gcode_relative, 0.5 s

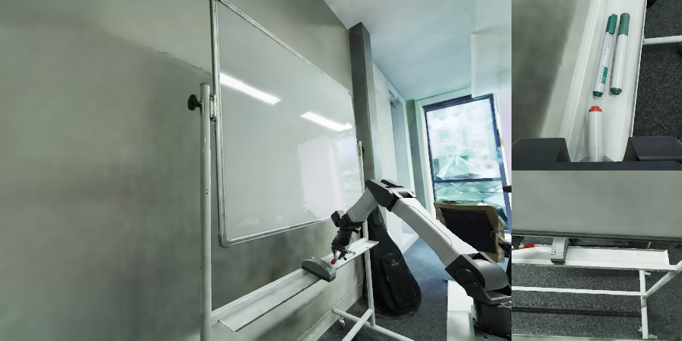R 490 -345 50, 42 -57 -71, -90 -15 -41, 14. Camera 39 686 392, 69 -72 10, -72 -70 -3

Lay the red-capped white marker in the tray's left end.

G91 G1 X0.0 Y-0.3 Z-0.3 A-0.1 B-0.2 C-0.1 S0.0
